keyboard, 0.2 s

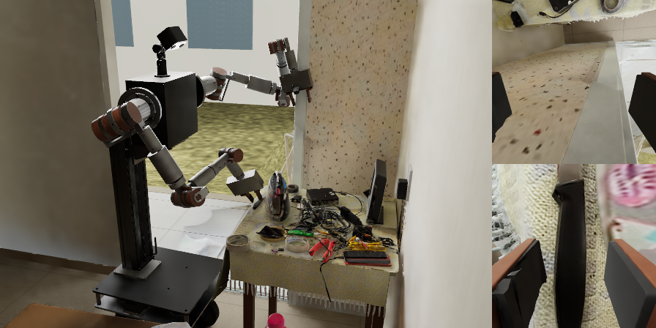R 45 843 1857, 48 83 27, 86 -40 -31, 35. L 270 452 2126, 27 96 -10, -90 29 34, 72. Camera 876, 0 34 94, 100 0 0

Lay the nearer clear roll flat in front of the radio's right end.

R> a14 r25 s15 i1 e4 j2
